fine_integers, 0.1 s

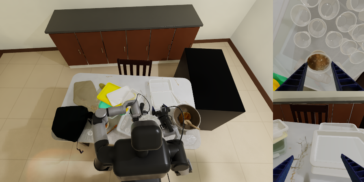R 438 -210 173, 96 16 -25, 16 -99 -2, 103. L 341 25 97, 0 0 -100, -98 -18 0, 52. Camera -88 31 1330, 52 -4 -85, -7 -100 0
43838,-21042,17295,-23875,-1711,-18510,10340,34116,2468,9668,-24066,20146,-56,5210

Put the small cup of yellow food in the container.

43838,-21042,17295,-23875,-1711,-18510,10340,34086,2532,8208,-24080,20157,16,5104
